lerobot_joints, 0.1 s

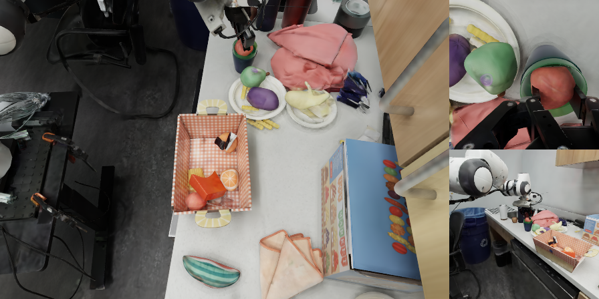R joints 15 50 7 -61 -8 122 5, 779 268 110, 20 6 -98, -32 95 -1, 38. Camera 654 -410 749, 6 45 -89, 100 -8 2
{"j1.pos": 14.9, "j2.pos": 49.9, "j3.pos": 7.0, "j4.pos": -60.6, "j5.pos": -7.7, "j6.pos": 121.7, "j7.pos": 4.8, "grip.pos": 43}

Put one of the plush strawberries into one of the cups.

{"j1.pos": 14.9, "j2.pos": 51.7, "j3.pos": 7.2, "j4.pos": -58.4, "j5.pos": -7.3, "j6.pos": 121.4, "j7.pos": 4.5, "grip.pos": 59}
